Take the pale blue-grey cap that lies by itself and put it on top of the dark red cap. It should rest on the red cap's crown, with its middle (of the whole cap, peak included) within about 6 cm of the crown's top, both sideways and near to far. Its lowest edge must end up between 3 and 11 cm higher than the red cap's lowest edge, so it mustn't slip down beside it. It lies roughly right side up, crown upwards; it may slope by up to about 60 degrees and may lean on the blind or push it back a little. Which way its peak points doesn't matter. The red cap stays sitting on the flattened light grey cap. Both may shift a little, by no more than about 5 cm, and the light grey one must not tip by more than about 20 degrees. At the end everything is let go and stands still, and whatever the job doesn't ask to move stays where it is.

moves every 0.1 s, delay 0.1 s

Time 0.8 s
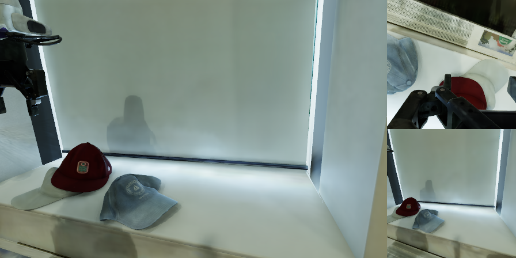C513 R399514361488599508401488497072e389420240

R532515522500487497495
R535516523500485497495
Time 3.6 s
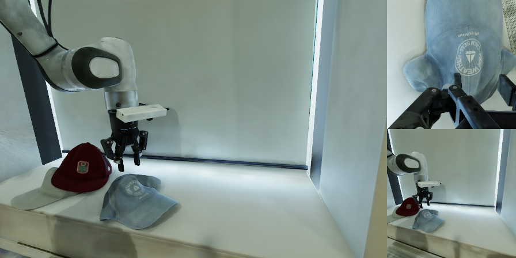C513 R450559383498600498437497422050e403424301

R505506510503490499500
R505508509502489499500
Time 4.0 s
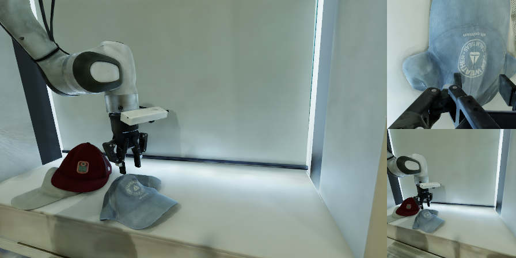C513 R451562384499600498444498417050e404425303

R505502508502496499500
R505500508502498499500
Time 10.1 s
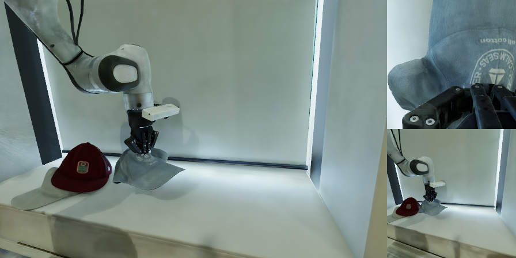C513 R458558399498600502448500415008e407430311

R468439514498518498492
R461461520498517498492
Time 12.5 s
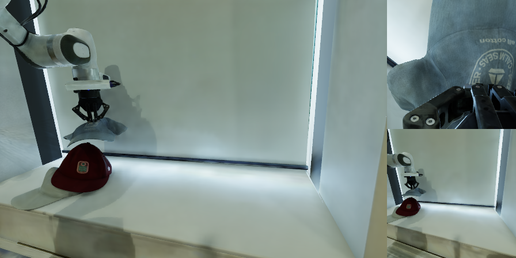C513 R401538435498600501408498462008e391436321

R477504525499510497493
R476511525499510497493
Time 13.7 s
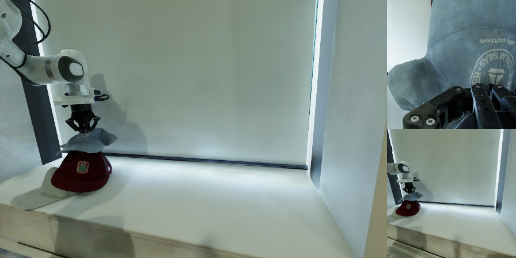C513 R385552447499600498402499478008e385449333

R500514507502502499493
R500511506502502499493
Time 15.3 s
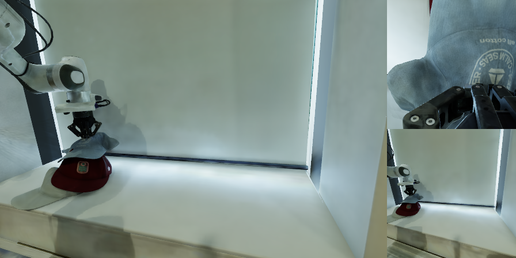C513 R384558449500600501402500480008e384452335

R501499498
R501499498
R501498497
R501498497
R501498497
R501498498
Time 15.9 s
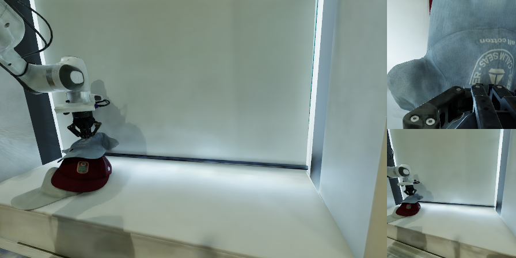C513 R384558449500600501402500480008e384452335

R502498499
R502498500
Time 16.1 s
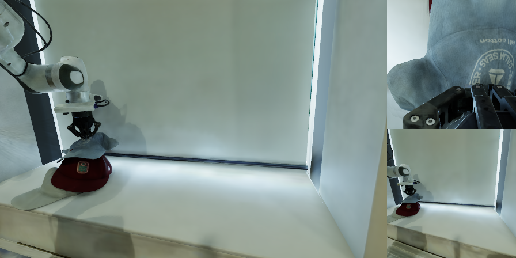C513 R384558448500600500402500480008e384452334

R502499500
hold
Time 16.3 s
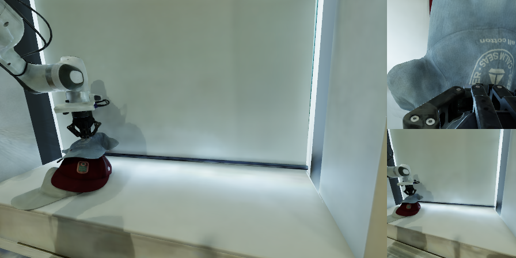C513 R384557448500600500402500480008e384451334

hold
hold
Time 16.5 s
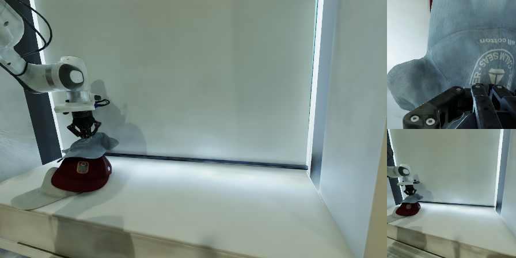C513 R385557448500600500402501480008e384451334

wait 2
R500500500499500500525
R500500500499500500525
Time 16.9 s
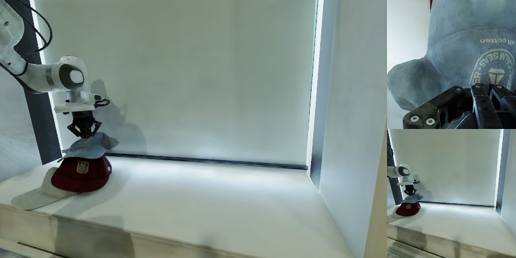C513 R385557448500600500402501480008e384451334

R500500500499500500523
R500500500499500500514
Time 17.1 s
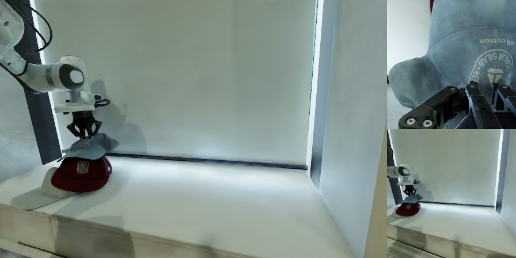C513 R385557448501600500402501480022e384451334

R499500500499500500505
hold
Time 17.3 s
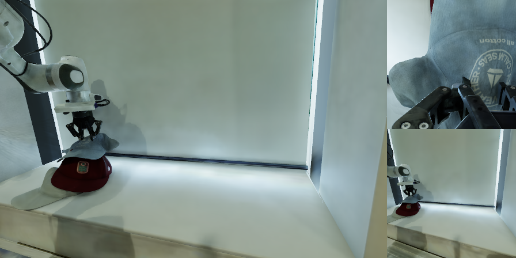C513 R385557448501600500402501480032e384451334

hold
hold
hold
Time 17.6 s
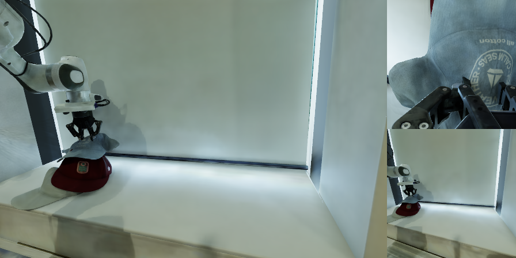C513 R385557448501600500402501480032e384451334

hold
hold
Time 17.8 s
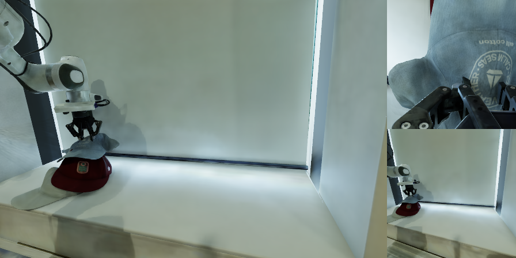C513 R385557448500600500402500480032e384451334

R500500502
R500491502500500500520
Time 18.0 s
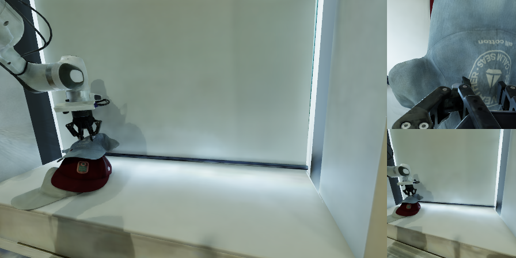C513 R385557448500600500402500480032e384451334

R500481502500500500520
R501464502501500500537
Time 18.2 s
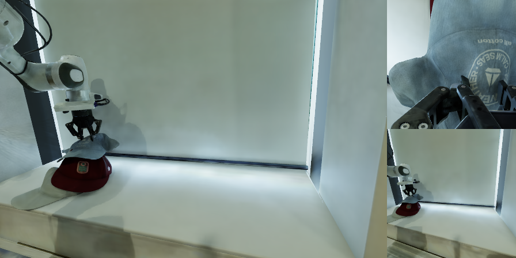C513 R384556448500600499402500480039e384451334

R501450500501500500528
R501444498500500500535
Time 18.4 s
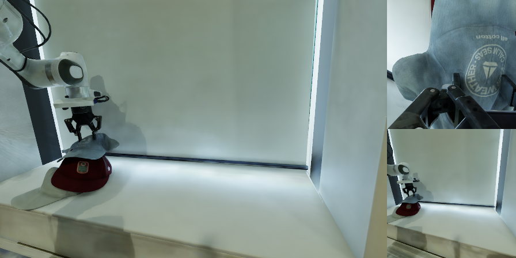C513 R384552449501600500402501479057e384450334

R501443497500501500526
R501455497500501500517
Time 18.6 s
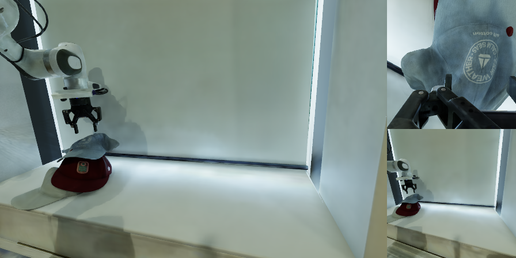C513 R384543449501600500402501480075e385448332

R501467498500500500508
R502483498
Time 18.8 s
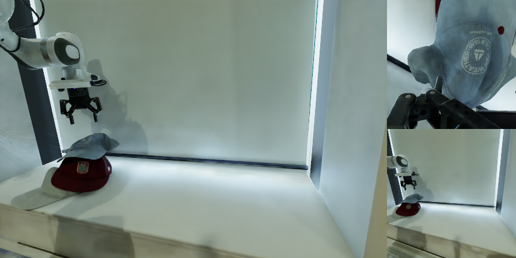C513 R384535449501600500402501480088e385446330

R502494499
hold
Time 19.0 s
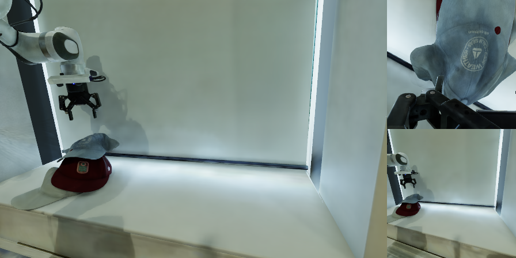C513 R384532448501600500402501480088e385445330

R501502499
R501502500
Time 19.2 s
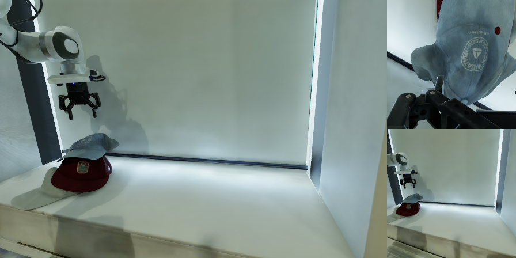C513 R384532448501600500402501480088e385445330

R501502500
R501502500
R501502500
R501502500
R501502500
R501502500
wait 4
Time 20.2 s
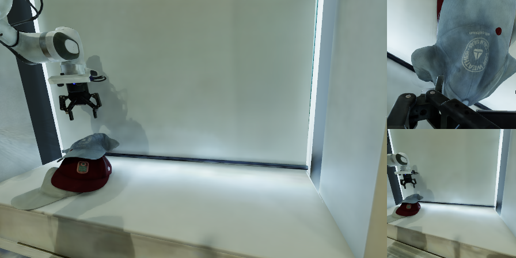C513 R385532448501600499402501480088e385445330

hold
hold
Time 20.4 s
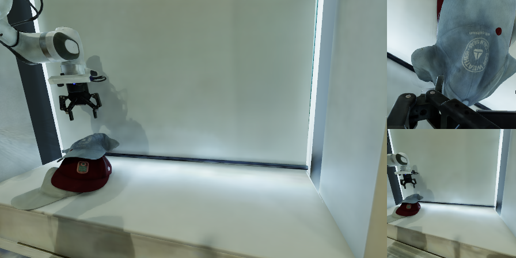C513 R385532448501600499402501480088e385445330

hold
hold
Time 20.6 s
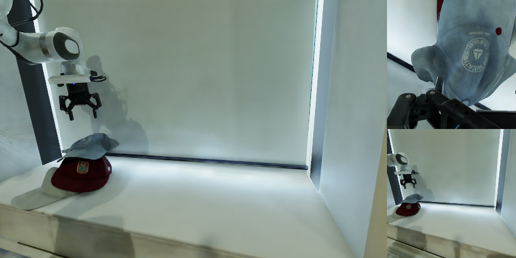C513 R385532448501600499402501480088e385445330

hold
hold
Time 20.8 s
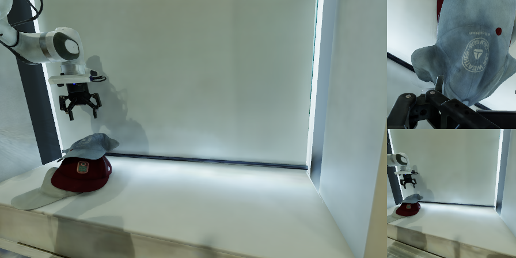C513 R385532448501600499402501480088e385445330

hold
hold
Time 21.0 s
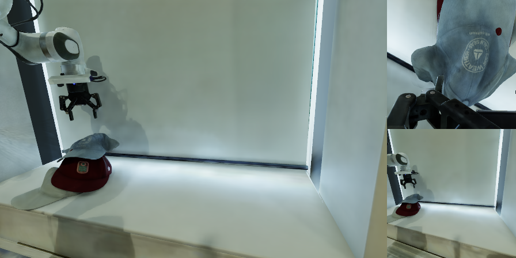C513 R385532448501600499402501480088e385445330

hold
hold
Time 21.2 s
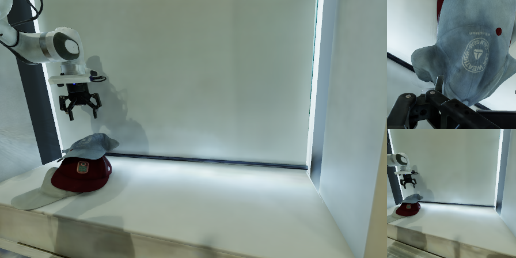C513 R385532448501600499402501480088e385445330

done
